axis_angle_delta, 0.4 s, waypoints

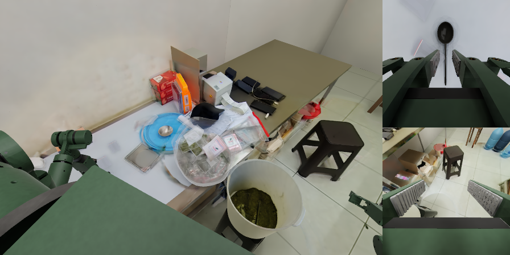R 666 -433 141, 74 -2 -67, -3 -100 0, 85. L 252 658 49, 3 1 -100, 24 -97 0, 28. Base. Head 26 48. Camera 104 27 888, 59 34 -73, 47 -88 -3

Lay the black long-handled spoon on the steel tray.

left position: 0.0 0.1 -2.5; gripper: 3.0
base: 0.0 0.0 0.0
head: 0.0 -0.1
